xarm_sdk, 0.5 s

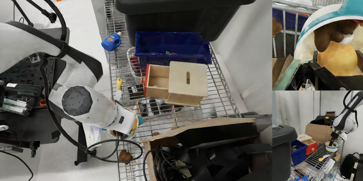R 617 -224 30, 29 11 -95, -28 96 3, 68. Camera 640 -427 713, 2 45 -89, 100 -7 -1
arm.set_servo_cartesian([617.0, -224.0, 30.1, 178.5, 18.1, -164.2])
arm.set_gripper_position(656)

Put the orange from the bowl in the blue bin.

arm.set_servo_cartesian([619.1, -224.6, 29.1, 179.9, 17.6, -163.2])
arm.set_gripper_position(653)
